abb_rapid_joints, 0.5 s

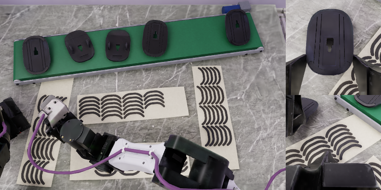R joints 69 129 78 35 14 2, 258 245 69, 56 78 -28, 81 -58 4, 0. L joints 9 54 20 -11 -17 -18, 241 383 56, 63 40 -67, 55 -83 2, 80. Camera 2 -5 863, 39 -1 -92, 3 -100 2
T_ROB_R: MoveAbsJ [68.6,129.3,77.8,34.6,13.9,1.8], vmax, fine, tool0;
T_ROB_R: g_MoveTo 0.0;
T_ROB_L: MoveAbsJ [9.1,54.0,20.2,-10.9,-17.4,-17.7], vmax, fine, tool0;
T_ROB_L: g_MoveTo 79.8;

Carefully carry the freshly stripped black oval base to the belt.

T_ROB_R: MoveAbsJ [68.6,129.5,77.9,34.8,13.9,1.8], vmax, fine, tool0;
T_ROB_L: MoveAbsJ [9.3,54.6,19.8,-10.4,-17.9,-17.1], vmax, fine, tool0;
T_ROB_L: g_MoveTo 65.7;
